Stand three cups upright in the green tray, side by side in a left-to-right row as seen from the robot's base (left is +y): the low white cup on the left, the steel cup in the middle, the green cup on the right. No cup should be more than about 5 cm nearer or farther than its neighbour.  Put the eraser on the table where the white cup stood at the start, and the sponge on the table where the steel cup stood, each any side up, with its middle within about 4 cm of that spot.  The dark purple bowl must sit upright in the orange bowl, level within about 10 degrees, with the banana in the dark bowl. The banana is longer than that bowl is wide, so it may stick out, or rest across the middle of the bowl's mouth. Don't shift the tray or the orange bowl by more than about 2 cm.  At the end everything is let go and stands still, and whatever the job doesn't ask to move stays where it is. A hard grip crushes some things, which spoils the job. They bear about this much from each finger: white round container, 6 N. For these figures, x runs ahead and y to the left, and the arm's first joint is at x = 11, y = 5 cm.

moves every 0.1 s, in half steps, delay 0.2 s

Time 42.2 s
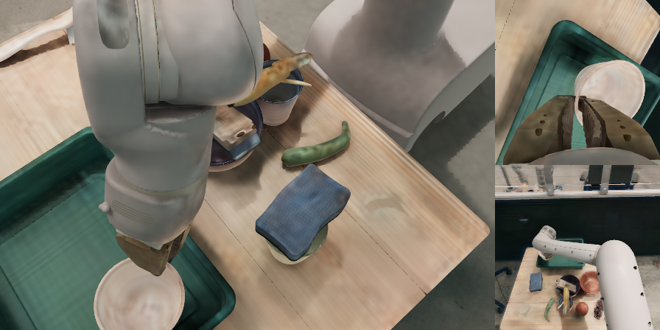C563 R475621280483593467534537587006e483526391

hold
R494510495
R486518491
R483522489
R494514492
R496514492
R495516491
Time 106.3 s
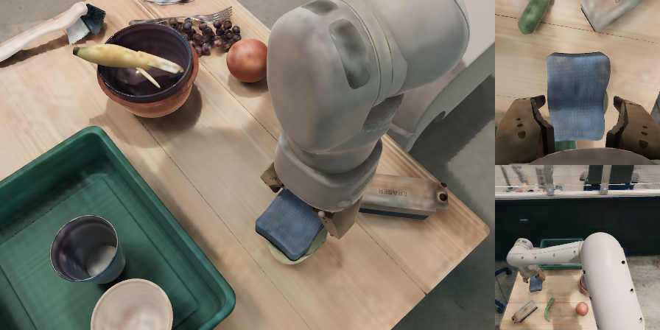C563 R517623300499600498424501565098e492515382

R500512503
R500512503
R500508503
R500504503
hold
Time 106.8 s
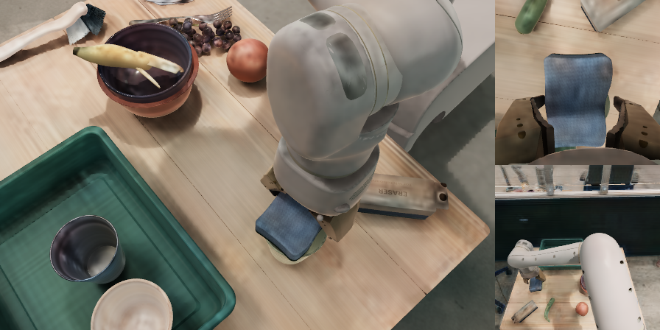C563 R517626299499600498424501565098e492516382

hold
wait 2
R500500500500500500460
R500500500500500500460
R500500500500500500460
R500500500500500500474
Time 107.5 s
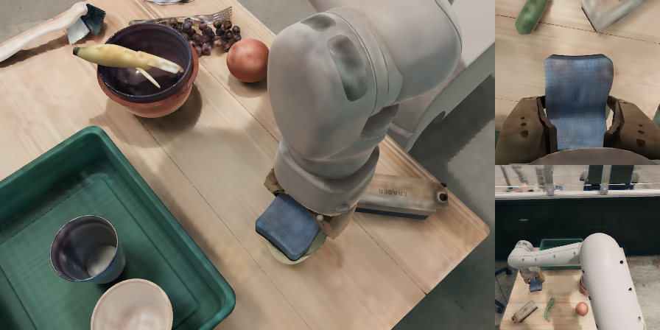C563 R517626300499600498424501565067e492517381

R500500500500500500474
R500500500500500500474
R500478500
R500458500
R498440512
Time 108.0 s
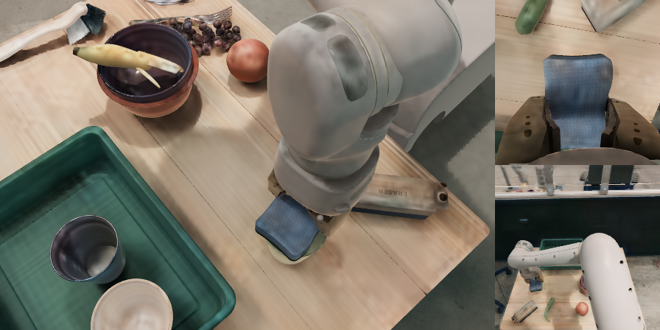C563 R517626300499600498424500565067e492515383

R495434525
R494458521
R496482505
hold
hold
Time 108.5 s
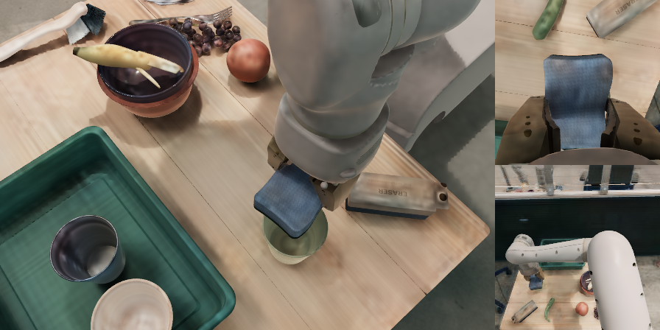C563 R516615303499600498424500565067e492510388

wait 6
R497502503500502500490e499500502
R496508512500510500490e495500509
R491514526500520500490e490500518
R488522540499528502490e487500528
R485528550499536502490e485502534
R485530560500540500490e483502540
R484532567500544500490e482502544
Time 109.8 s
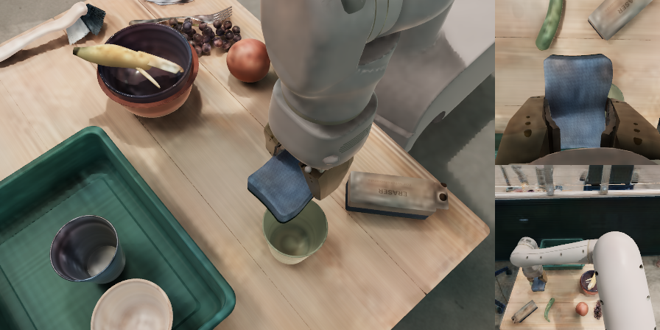C563 R515618309498600498437501578067e490510392

R486534571502546501490e482502547
R488534575500548500490e484502549
R493534575500548500490e484502551
R493532575501546498490e486504548
R498530568501540498490e489502545
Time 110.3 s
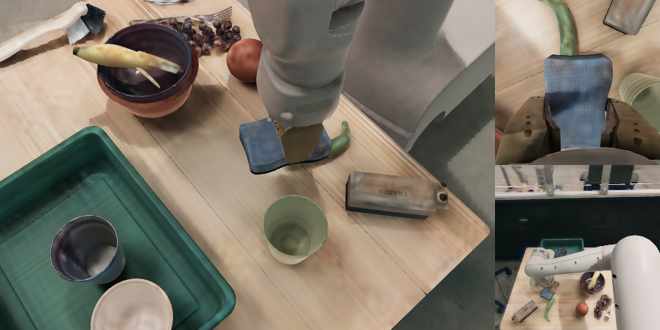C563 R512626327497600498476501597067e486510403

R498526563500536500490e490502541
R502522551500530500490e492502535
R501516540501522498490e494502526
R502510523501512498490e496502515
R502506510e498502506
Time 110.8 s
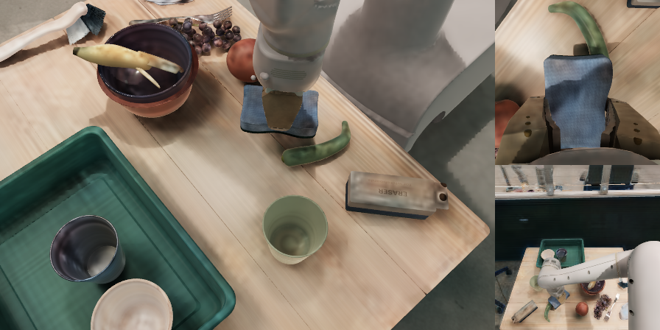C563 R512632343497600500512500599066e484510413

R503504503
R502504501
R502504501
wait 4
R500508510
R498516519
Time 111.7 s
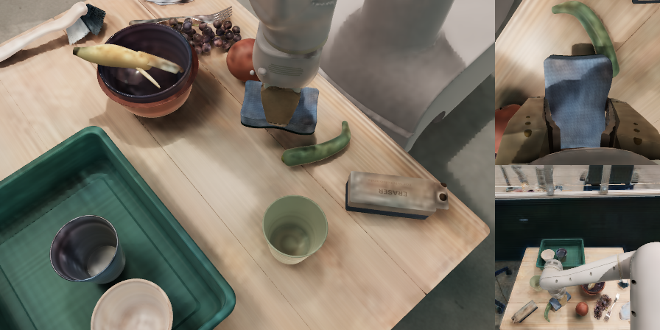C563 R512633344498600500514500599066e483511415

R497518523
R497512516
R497512513
R496516512
R496518515
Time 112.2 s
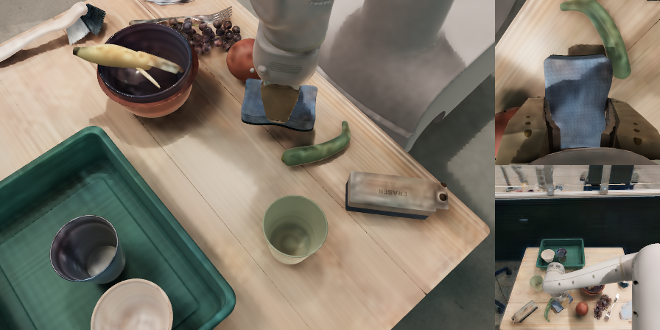C563 R512636347498600500513500599066e483512416

R497512510
R496512507
R498514506
R498514506
R499514504
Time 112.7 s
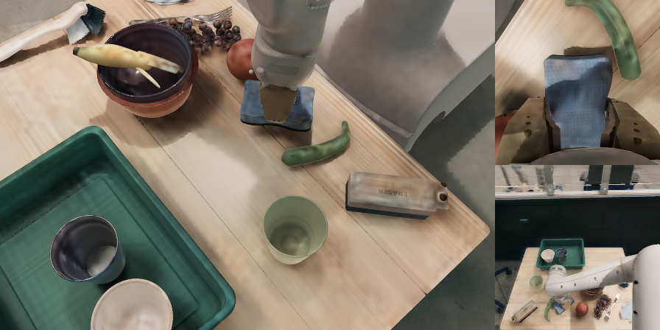C563 R512639349498600500513500599066e482513417

R497510503
R499510502
R499510502
R500510500
R500510500
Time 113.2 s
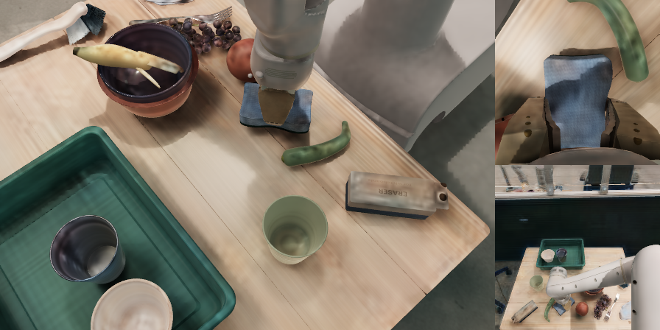C563 R512642350498600500514500599066e481515416

R500510500
R500510500
R500510500
R500510500
R500510500
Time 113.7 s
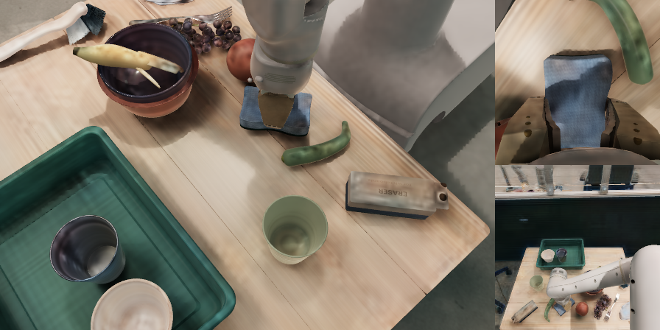C563 R512645350498600500514500599066e480517415

R500510500
R500508500
hold
hold
hold
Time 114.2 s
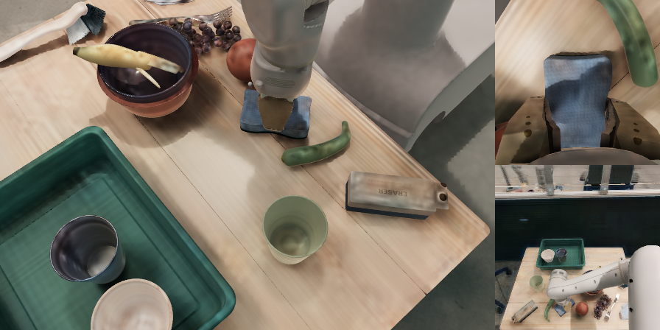C563 R512647350498600500514500599066e480518415

hold
R500500500500500500521
R500500500500500500521
R500500500500500500515
hold
hold
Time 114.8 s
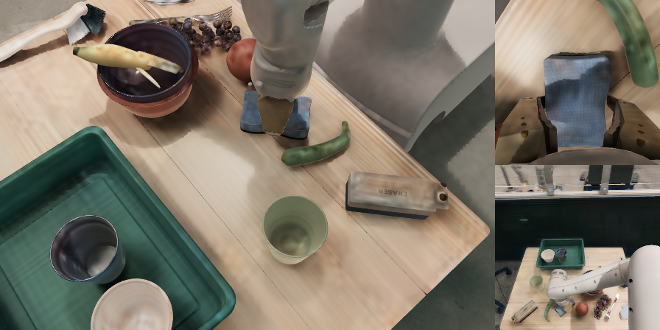C563 R512647350498600500513500599085e480518415

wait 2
R500482500
R500464500
R499440489
R501428480
R502434463
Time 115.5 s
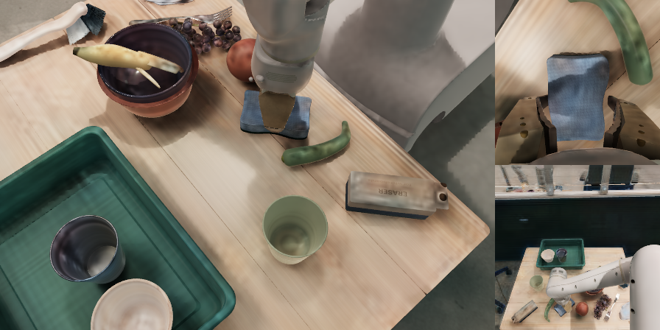C563 R512642350498600501513499599086e481515415

R502446453
R505470468
R503488487
hold
hold
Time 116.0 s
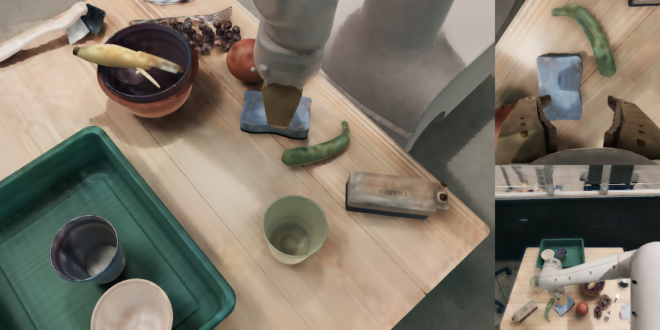C563 R513631343498600500514500599086e484510414

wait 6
R504492457493500502500e501504480
R513472364482500503500e509514429
R531458298473498501500e517522390
R535466330477498502500e519518404
R521488424492500501500e511510452
R506502487
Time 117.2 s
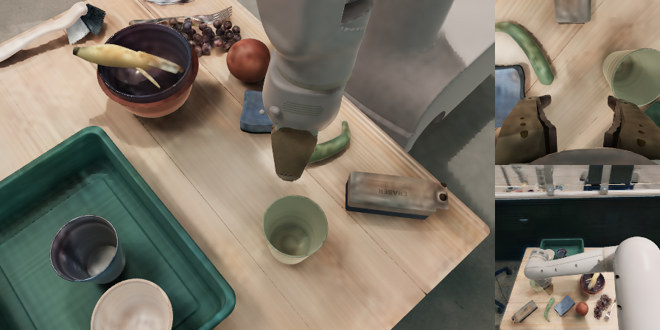C563 R516623311495599485513516598086e486512402

R497506503
R499504502
R497504503
R497504503
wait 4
R502506494500500500460
R503510490500500500460
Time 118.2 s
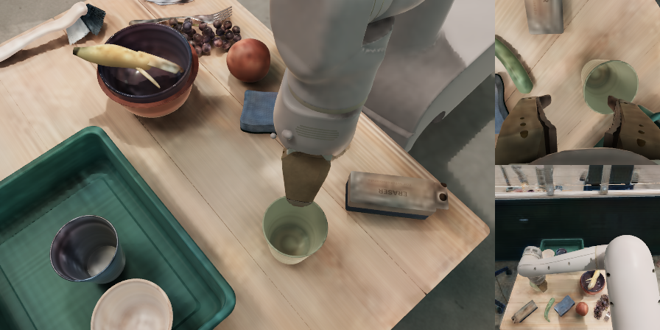C563 R517623309495599485513516598086e487513397

R504512488500500500460
R504512488500500500477
R503512490500500500490
R502512491
R501512493
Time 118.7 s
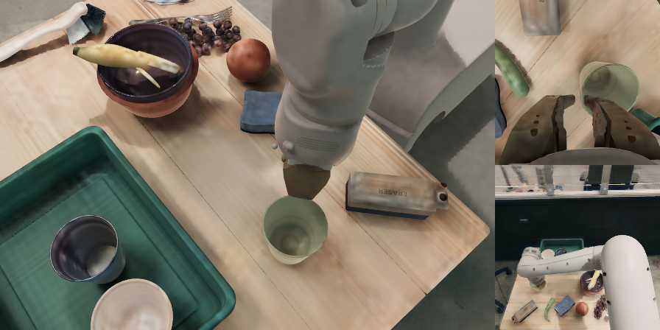C563 R517626308495599485513515598031e487514395

R501512496
R501512496
R501512496
R501510496
R501508496
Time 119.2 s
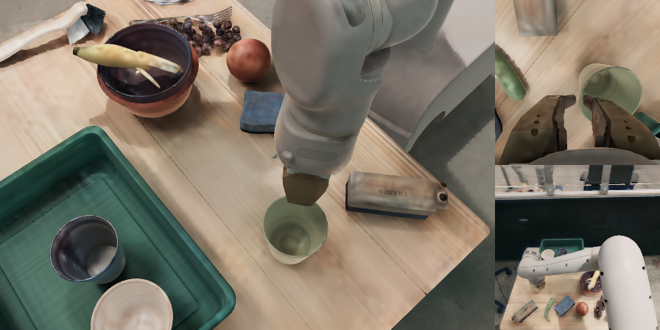C563 R517629307495599485513515598030e487516393

R501508496
R501508496
R501508496
R499508494
R499510494
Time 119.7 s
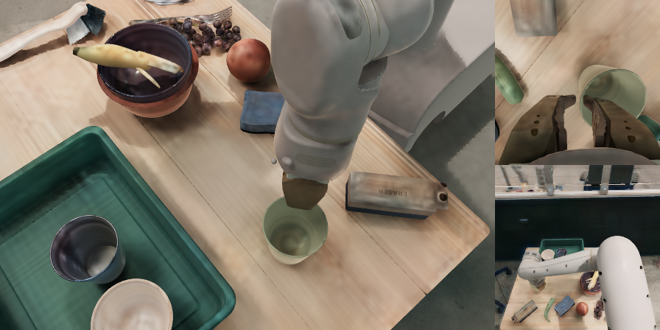C563 R517631307495599485513515598030e487518392

R501510496
R501508496
R501506496
R501502496
hold
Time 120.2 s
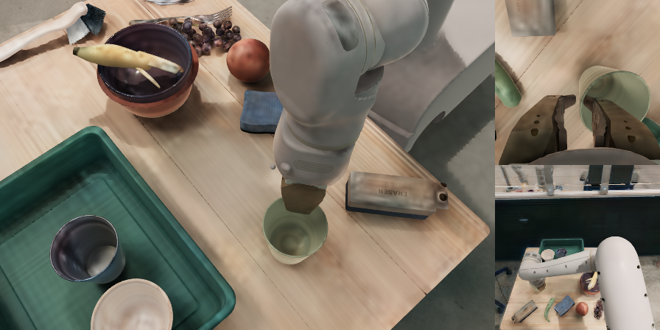C563 R517634306495599485513515598030e486519391

hold
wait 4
R500500500498500499470
R500500500500500500470
R497502503500500500484
R502500501500500500494
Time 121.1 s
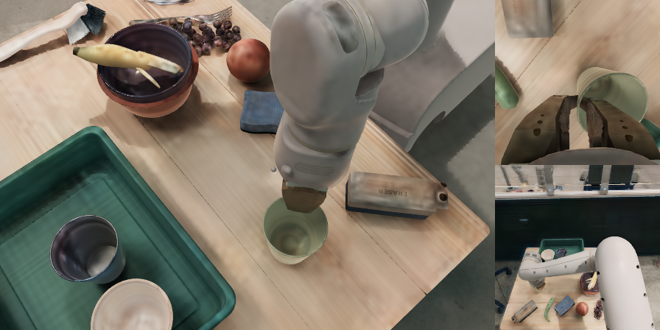C563 R517634306496599485513516598011e486519391

R502500501500500500495
R502500501500500500495
R500480500
R500460500
R493432499
R486416499
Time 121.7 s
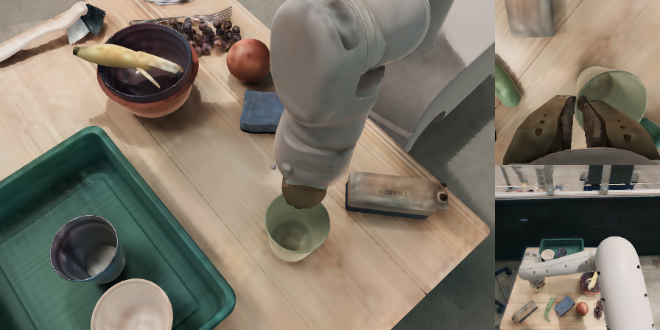C563 R518632306496599485514515598006e487518392

R468412497
R457416499
R443424503
R438430503
R438440503
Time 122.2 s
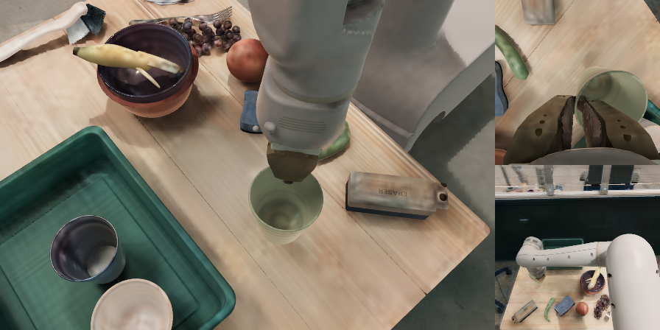C563 R510611307496599485513515598006e488509400

R438448503
R463472501
R487490500
hold
hold
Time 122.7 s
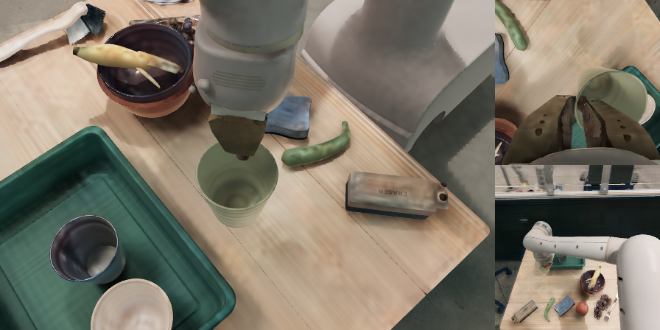C563 R499602308495599485513516598006e488506406

R484498495500504500495e497504500
R443496484498514499495e488520498
R388502479498530499495e478540498
R341510486498542499495e471556497
R316522504501548498495e468566497
R309530528504550498495e467570499
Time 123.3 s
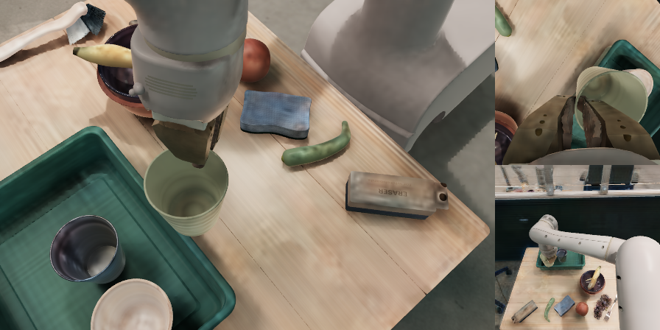C563 R484601304493599484527517595006e486510405

R327538544505548497495e472568500
R361536549505540497495e477556502
R414526538504524498495e486536504
R466512516500510500495e495514503
R493504502
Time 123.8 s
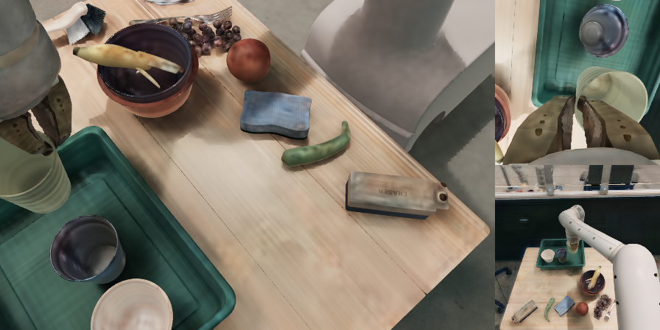C563 R443607312490599491562513578006e479525404

hold
hold
hold
R499534502e496516499
R499598502e488548496
R502620504e485558493
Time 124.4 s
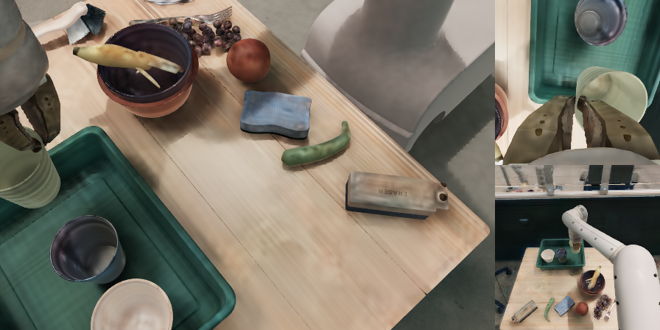C563 R440610312489599491564514576006e478528405

R505572507e491534495
R502518504
hold
hold
hold
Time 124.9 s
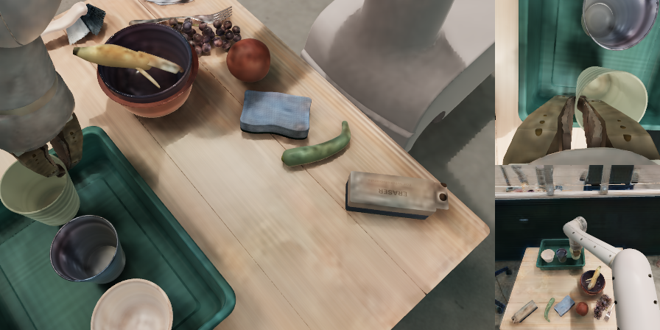C563 R440625313489599491564513576006e476535404

R497504500
R497510500
R499512502
R499510502
R499510502
R500512500e501492493
R500512500e501492493
R501506498
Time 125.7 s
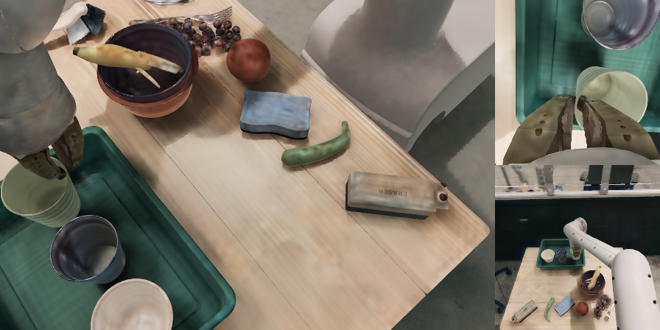C563 R440627313490599491564514576006e476535404

R503508497
R503510497
R501512498
R503512497
R503512497
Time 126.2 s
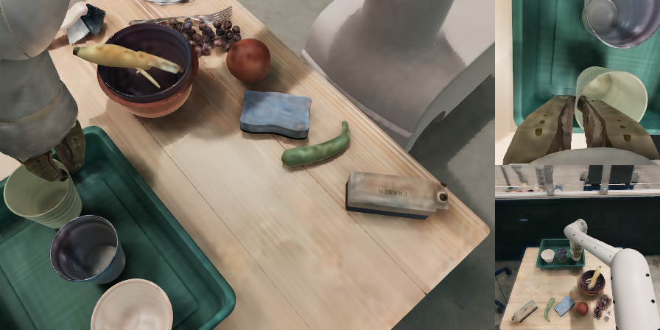C563 R439629313489599491564514576007e476535404

R504512498
R503510500
R503506500e501492493
Re502492494
hold
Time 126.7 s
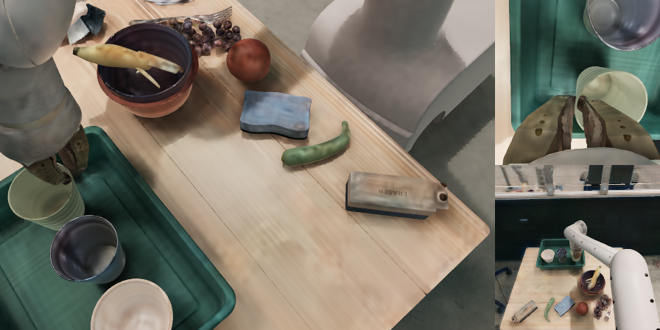C563 R440632313490599491564514576007e476536403

hold
R503500497
R503500497
hold
hold
